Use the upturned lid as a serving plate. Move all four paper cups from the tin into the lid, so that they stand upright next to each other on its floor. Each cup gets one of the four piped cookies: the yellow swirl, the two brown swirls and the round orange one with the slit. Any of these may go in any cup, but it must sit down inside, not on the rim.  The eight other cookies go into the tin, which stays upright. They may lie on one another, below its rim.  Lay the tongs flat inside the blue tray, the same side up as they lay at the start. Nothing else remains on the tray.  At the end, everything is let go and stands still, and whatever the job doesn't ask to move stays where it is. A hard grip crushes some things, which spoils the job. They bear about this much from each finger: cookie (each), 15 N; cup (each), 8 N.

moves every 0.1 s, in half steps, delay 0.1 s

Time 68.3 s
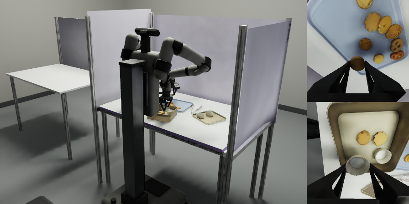C521 R525689718498600500541501591060e583600684 L540691801502600501408502461039e472586775

R505500496 L492502496
R505500496 L493500498
R505500496 L493500498
R504500499 L496500498
hold
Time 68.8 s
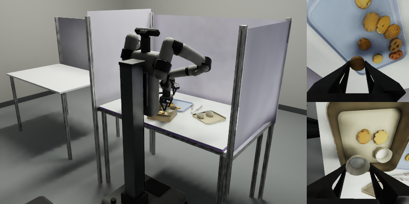C521 R525689717499600499541501591060e583599683 L539691800501600500408501461039e472586775

hold
hold
R516492500 L486494486
R533484499 L472488471
R557484504 L462484462
R571490499 L457484462
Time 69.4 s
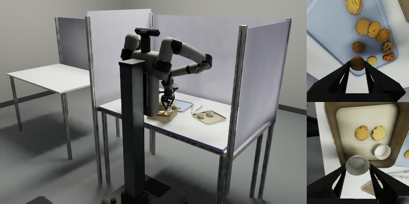C521 R529688717498600498542502591060e584594681 L535691795499600499408499461039e469583775

R580492500 L457488455
R584494502 L460492453
R584498502 L466492451502498499500
R582498501 L469492448
R580498500 L474492444
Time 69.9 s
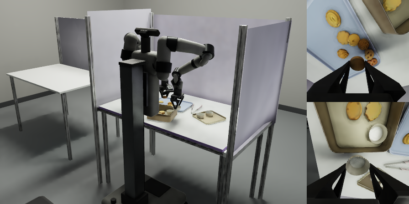C521 R546686717498600499541502591060e584578671 L524690781499600499408499461039e461577774

R580498500 L476494445
R578500499 L482496443
R577500497 L485496440e487504500
R577500497 L490496436e491508502
R577500497 L493500434500498497500
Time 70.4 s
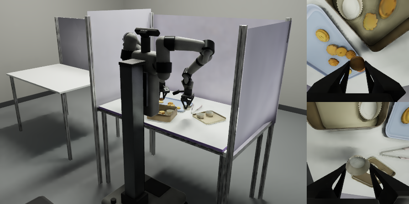C521 R564686717498600499541501591060e582571664 L517689765499600500408499460039e458575773

R579500496 L498502433
R576500496 L499502429
R574498497 L508502427
R574498497 L511504427
R574498500 L514504428
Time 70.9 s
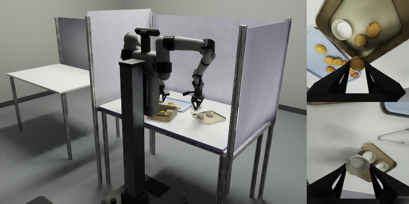C521 R582687715498600498542502591060e582570660 L516688749499600501409499458039e461580774

R572500501 L520504425
R570506498 L527504428
R567510495 L534504430
R564516490 L535508431498500497500
R563520493e511528501 L534510430
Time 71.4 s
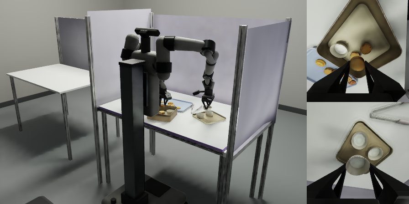C521 R601687717500600500542500591060e582571659 L519690733498600501409498458039e471590775

R557530495498496501500 L533518443
R548540493 L529522459
R528530490 L521516481
R505536496 L514524492
R501538504 L512532503
